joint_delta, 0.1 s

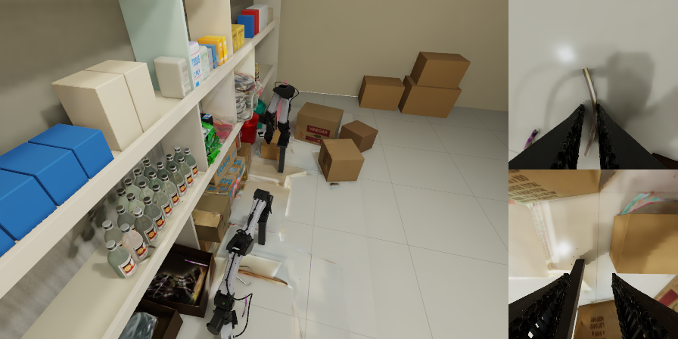R joints -25 87 16 -19 -1 -25, 130 -430 258, 0 0 -100, -1 -100 0, 60. L joints 83 196 153 -39 -6 -36, 48 895 14, -8 15 -99, 87 49 0, 20. Camera -180 1265 1370, 19 -75 -64, -97 -25 0

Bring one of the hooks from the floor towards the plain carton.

R500500500500500500499 L501461463519498501480
